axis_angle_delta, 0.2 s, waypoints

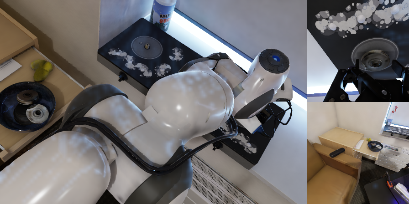R 475 -720 117, 20 -30 -93, 84 55 0, 79. Camera -3 -211 885, 54 -21 -82, -10 -98 18

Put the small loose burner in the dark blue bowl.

position: 0.1 0.0 0.0; rotation: -0.74 -0.67 -0.02 1.0; gripper: 7.9
